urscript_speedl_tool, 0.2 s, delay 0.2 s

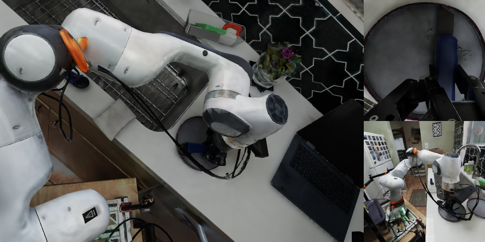R 425 825 245, 2 100 -1, 4 -1 -100, 30. Camera 856, 36 87 34, 92 -38 0

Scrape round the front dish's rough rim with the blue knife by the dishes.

speedl(in_tool([0.000, 0.001, 0.002, 0.00, 0.00, 0.00]), a=5)
rq_move(254)
